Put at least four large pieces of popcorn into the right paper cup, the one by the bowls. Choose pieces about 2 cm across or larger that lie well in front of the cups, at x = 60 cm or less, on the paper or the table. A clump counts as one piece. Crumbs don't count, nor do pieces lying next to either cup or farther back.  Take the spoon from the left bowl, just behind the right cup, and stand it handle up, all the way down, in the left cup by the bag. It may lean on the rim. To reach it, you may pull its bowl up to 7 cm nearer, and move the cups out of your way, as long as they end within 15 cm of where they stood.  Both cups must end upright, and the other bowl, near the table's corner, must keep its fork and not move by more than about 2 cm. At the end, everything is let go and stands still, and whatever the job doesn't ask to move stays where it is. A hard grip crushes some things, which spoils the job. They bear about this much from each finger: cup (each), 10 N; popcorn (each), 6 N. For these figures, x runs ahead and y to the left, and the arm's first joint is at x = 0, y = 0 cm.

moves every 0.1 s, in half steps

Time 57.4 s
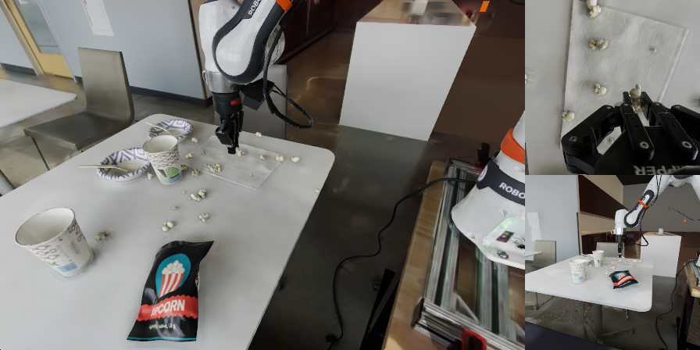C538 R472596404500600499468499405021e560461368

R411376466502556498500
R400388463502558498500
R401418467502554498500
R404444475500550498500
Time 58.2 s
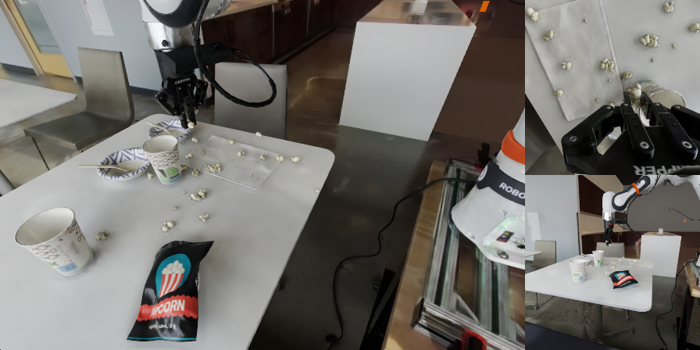C538 R448573394499600500431499428021e555463361

R422524488500530498500
R430526491502526498500
R439524494502524498500
R443522496502524498500
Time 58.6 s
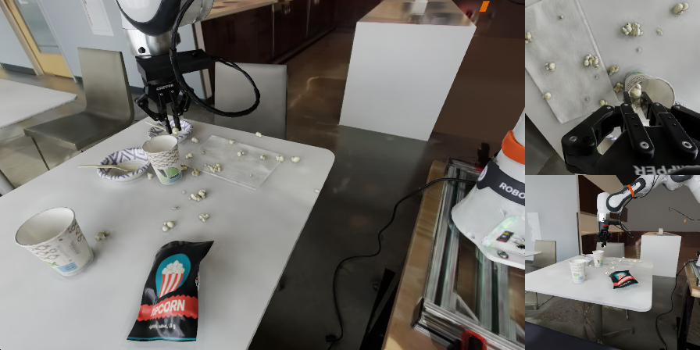C538 R439575392499600500423499436021e549469360

R447520495502522498500
R453520494502520498500
R459518496502516498500
R463516497502514498500
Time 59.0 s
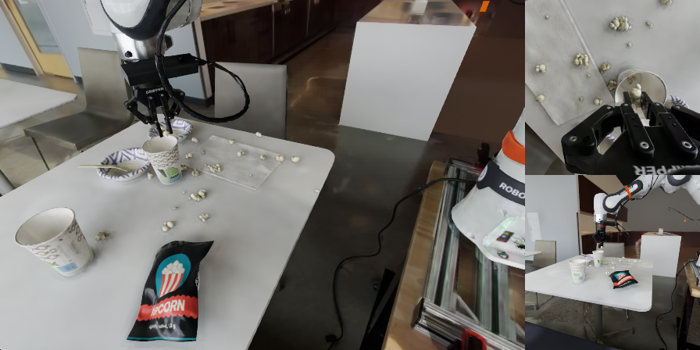C538 R434577391499600500420499440021e545473360

R465516497502514498500
R467516496502514498500
R469516496502514498500
R475516497502512498500
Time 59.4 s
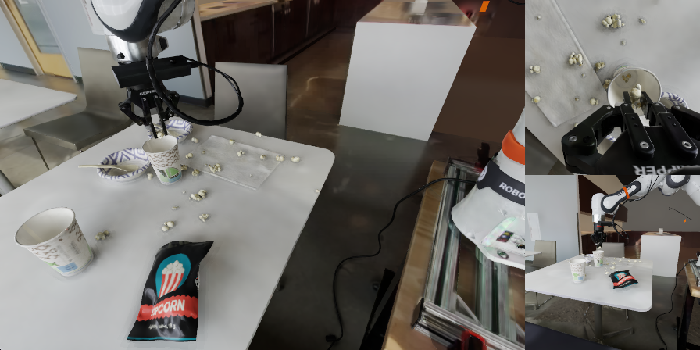C538 R431577390500600499417499444021e543477360

R482514498502510498500
R486512500502508498500
R490510501502508498500
R490510499502506498500
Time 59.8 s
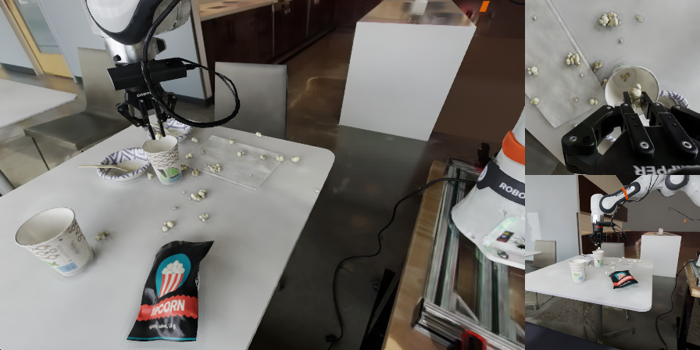C538 R430578390500600500416500446021e542479360

R494508499
R496504501
hold
hold
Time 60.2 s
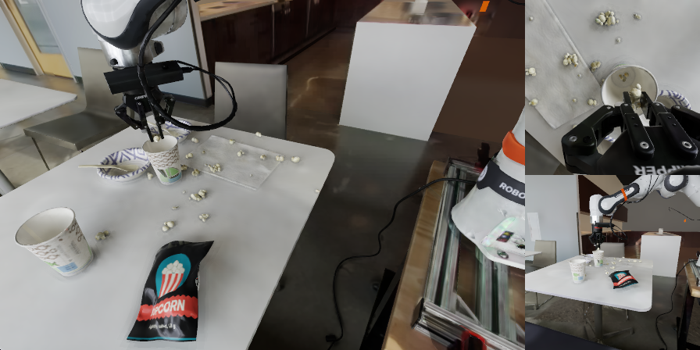C538 R429579390501600500415501447021e540481359

R502498502
hold
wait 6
R504530499
R504560499
